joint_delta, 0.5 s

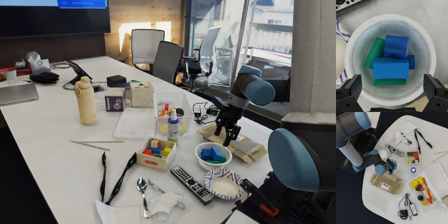R joints -222 -66 134 -155 -75 -102, 434 -126 126, 12 23 -97, 87 -50 -1, 74. Camera 34 550 618, 65 -61 -45, -67 -74 3

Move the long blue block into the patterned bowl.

R523609498390501519501
